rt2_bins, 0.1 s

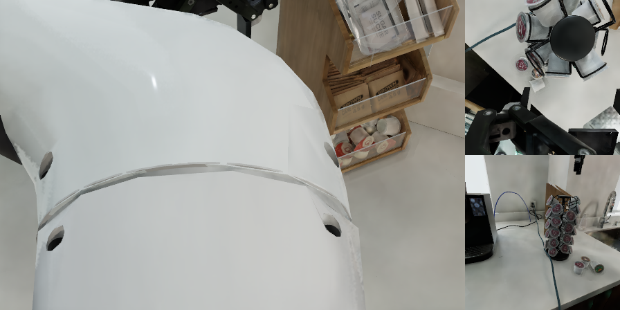R 557 109 428, 0 -2 -100, 53 -85 2, 87. Camera 116 17 898, 57 8 -82, 15 -99 1

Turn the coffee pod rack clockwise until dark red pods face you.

0 128 128 128 128 128 128 1
